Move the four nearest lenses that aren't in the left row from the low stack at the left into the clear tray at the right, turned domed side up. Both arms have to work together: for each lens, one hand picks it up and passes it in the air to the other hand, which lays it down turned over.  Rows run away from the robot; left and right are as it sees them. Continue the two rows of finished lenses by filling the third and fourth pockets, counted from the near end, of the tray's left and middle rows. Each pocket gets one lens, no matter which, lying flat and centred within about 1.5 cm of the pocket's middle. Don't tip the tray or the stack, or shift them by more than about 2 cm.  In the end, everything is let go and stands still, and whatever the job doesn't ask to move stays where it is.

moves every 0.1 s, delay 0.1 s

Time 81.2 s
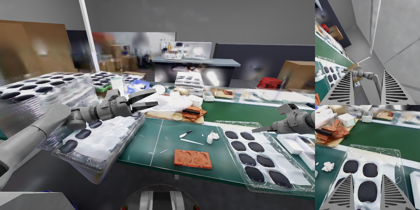C530 R649623392494576565600500509081e628562263 L501562376597481517491413452083e396561285 E500530

done
